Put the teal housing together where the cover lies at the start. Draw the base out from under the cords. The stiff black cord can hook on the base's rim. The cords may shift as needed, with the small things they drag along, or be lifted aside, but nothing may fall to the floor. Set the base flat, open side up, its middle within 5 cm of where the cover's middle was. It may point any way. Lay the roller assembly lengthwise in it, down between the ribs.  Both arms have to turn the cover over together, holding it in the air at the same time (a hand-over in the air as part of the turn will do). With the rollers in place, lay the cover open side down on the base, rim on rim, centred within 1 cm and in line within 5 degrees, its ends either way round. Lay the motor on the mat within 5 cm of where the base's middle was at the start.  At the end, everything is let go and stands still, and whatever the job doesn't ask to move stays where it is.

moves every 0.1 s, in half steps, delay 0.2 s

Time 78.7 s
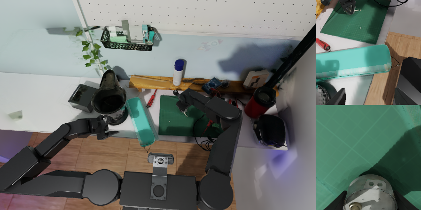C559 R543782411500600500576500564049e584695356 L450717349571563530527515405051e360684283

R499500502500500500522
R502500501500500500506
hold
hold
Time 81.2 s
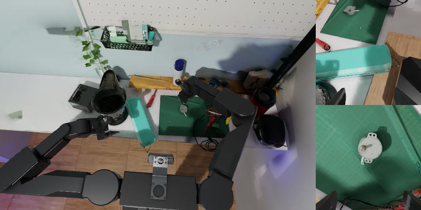C559 R544751409501600500576499565071e590675351 L450717349571563530527515405051e360684283

hold
hold
hold
hold
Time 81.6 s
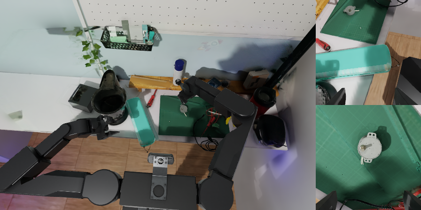C559 R544751409501600500576500565071e590675351 L450717349571563530527515405051e360684283

hold
hold
hold
hold
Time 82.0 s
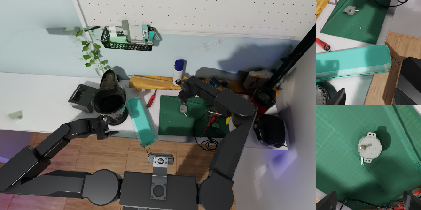C559 R544751409501600500576499565071e590675351 L450717349571563530527515405051e360684283

done
